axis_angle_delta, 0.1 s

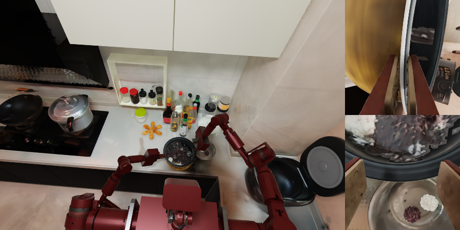R 514 -117 174, -8 28 -96, 99 15 -3, 47. L 441 100 136, 38 -82 -42, 18 -38 91, 4. Camera -95 33 1224, 64 2 -77, 7 -100 3

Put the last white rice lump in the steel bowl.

right position: -0.7 6.3 -3.0; rotation: 0.76 0.07 0.65 8.5; gripper: 4.7
left gripper: 0.0
